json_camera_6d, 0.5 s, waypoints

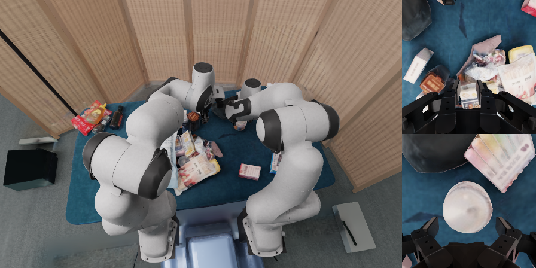R 232 -63 1278, 2 49 87, 98 -18 8, 85. L 14 -77 1104, 2 50 87, 13 86 -50, 26. Camera 1162, -2 -49 -87
{"right": {"position": [0.232, -0.063, 1.278], "rotation": [-0.194, -0.853, 0.485, 0.981, -0.178, 0.080], "gripper": 0.085}, "left": {"position": [0.014, -0.077, 1.104], "rotation": [0.991, -0.121, 0.051, 0.130, 0.857, -0.499], "gripper": 0.026}}

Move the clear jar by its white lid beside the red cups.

{"right": {"position": [0.229, -0.069, 1.321], "rotation": [-0.191, -0.851, 0.490, 0.982, -0.172, 0.084], "gripper": 0.085}, "left": {"position": [0.015, -0.078, 1.104], "rotation": [0.991, -0.127, 0.048, 0.134, 0.858, -0.495], "gripper": 0.025}}
